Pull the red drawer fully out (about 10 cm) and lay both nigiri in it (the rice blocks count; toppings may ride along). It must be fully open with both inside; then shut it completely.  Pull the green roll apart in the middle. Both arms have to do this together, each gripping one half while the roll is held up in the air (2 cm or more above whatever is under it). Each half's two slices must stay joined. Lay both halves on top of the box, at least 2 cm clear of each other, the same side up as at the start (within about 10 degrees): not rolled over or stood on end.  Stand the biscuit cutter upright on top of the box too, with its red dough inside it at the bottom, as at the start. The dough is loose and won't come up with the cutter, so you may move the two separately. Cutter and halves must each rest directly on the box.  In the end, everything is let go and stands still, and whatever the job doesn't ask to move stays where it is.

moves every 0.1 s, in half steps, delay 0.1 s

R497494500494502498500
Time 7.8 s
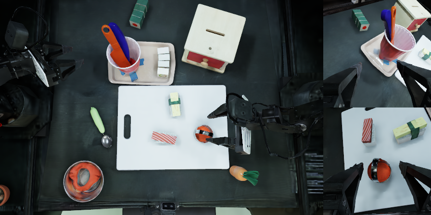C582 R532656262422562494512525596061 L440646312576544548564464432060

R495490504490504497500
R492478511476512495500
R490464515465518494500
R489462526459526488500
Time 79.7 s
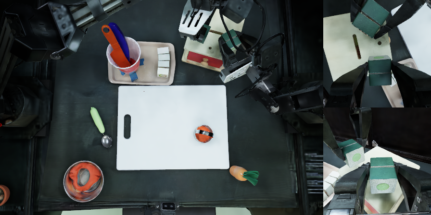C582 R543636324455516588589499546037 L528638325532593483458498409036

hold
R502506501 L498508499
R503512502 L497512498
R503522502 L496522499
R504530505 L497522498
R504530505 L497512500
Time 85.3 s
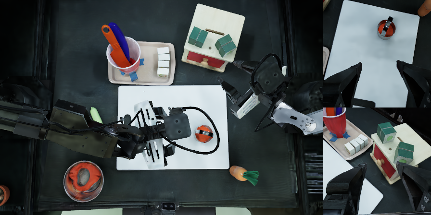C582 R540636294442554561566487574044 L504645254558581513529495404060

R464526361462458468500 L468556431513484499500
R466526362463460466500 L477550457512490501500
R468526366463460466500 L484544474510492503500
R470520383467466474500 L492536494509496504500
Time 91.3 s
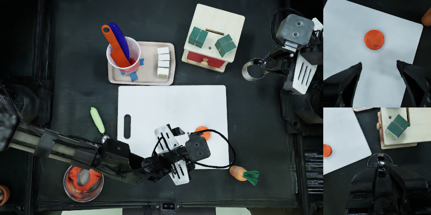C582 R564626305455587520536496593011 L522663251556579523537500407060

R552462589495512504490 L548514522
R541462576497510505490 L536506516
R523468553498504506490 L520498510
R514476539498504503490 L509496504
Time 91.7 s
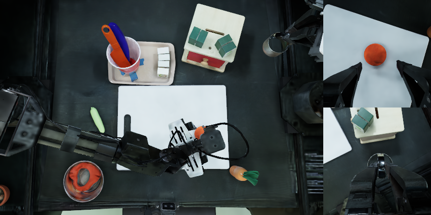C582 R574622318457587522541497591011 L528665254556579523538500407060

R499482522 L502494504
R492488511 L502492504
R488490506 L502494504
R488490506 L502492504
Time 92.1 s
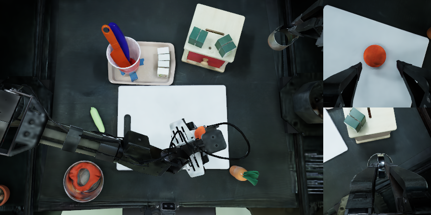C582 R576621321457587523543498590011 L529666254556579523538500407060

R488490506 L504492505
R488490506 L502494504
R492492504 L502494501
R496496502 L501494498
L500494500
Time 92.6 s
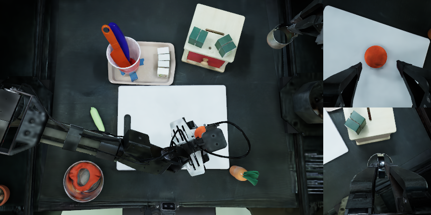C582 R575620322456587522542498591011 L529666254556579523538500407060

L500494500
L501496498
L500496500
L500494500
L500496500
L500496500
hold
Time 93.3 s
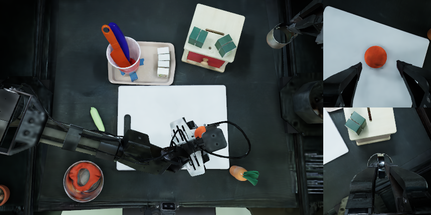C582 R575619322456587522542498591011 L529665254556579523538500407060

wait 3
L504506505
L507514510
L514534518
L521554522
L517566517
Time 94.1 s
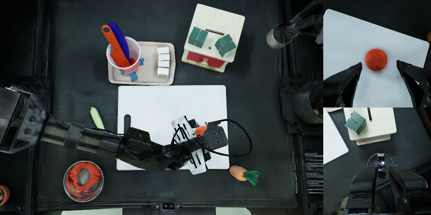C582 R575619322456587522542498591011 L532667256558579522537499407060

L511566513
L507552505
L508542499
L507530500
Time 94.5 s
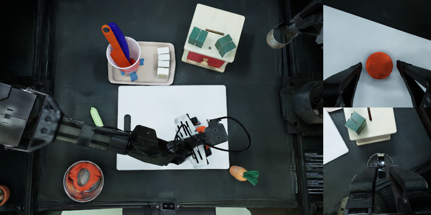C582 R575619322456587522542498591011 L533673258558579522537499407060

L504524501
L500522503
L499520502
L498520503
L498520503
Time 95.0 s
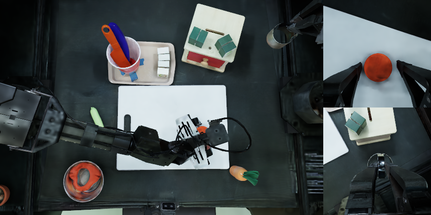C582 R575619322456587522542498591011 L534674257558579522537499407060

L500514503
L499508502
L500504500
hold
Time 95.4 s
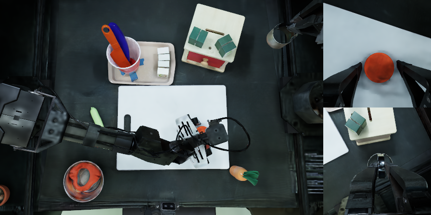C582 R575619322456587522542498591011 L534676258557579523538499407060

L499502502500500500470
L500502500500500500470
L498502499500500500482
L498502499500500500489
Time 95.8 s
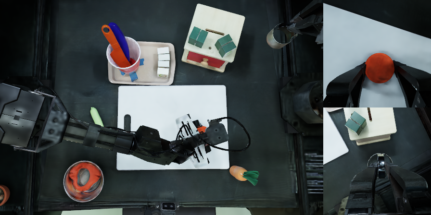C582 R575619322456587522542498591011 L534676258557579523538499407043

L498502499502502501489
L498504499502502501489
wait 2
L503488500
L507474497
L508450503
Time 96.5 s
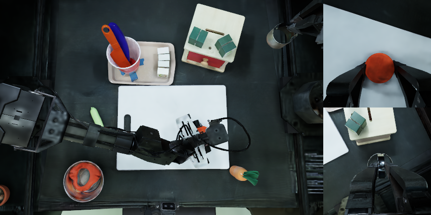C582 R575619322456587522542498591011 L534676258557579523537500407043

L506428512
L508408540496498495490
L512392570496496492490
L514394601496494492490
